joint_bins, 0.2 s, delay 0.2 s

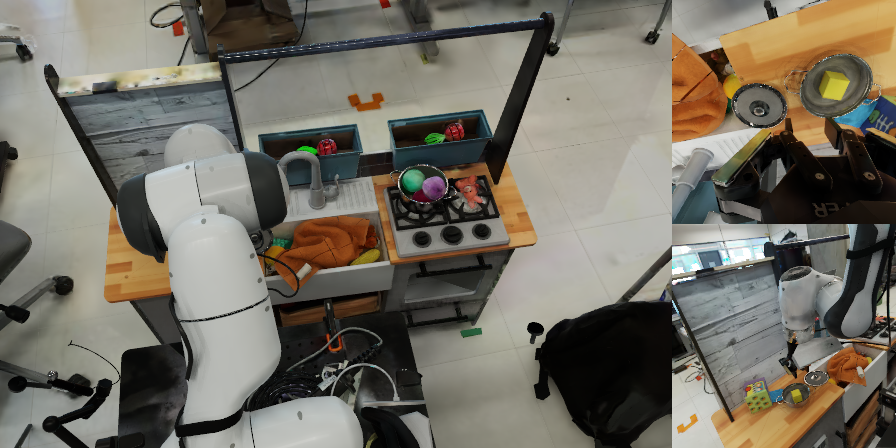R joints 9 52 -1 -107 -53 171 72, 628 127 87, 27 -8 -96, 21 98 -2, 46. Camera -139 -80 1271, 53 -6 -84, -12 -99 0

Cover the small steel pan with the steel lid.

106 134 147 137 138 110 91 113
